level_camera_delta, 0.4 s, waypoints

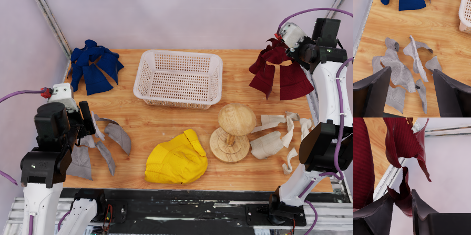R 440 682 643, 11 64 76, 60 -65 46, 25. L -307 670 392, -14 46 88, 99 1 16, 60. Camera 951, -2 86 51, 100 2 0

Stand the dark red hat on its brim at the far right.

R505500503500509516475 L500500500500500499500
